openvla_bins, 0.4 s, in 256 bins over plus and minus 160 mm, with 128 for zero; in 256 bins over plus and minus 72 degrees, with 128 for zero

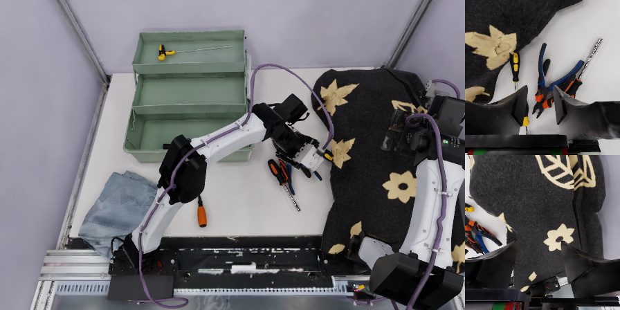R 445 -25 797, 28 -20 94, 94 28 -22, 77. L 211 6 943, 66 53 54, -62 79 -2, 43. Camera 948, -4 -50 -86

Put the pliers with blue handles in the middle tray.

128 128 128 128 128 128 231 139 138 159 128 128 128 132
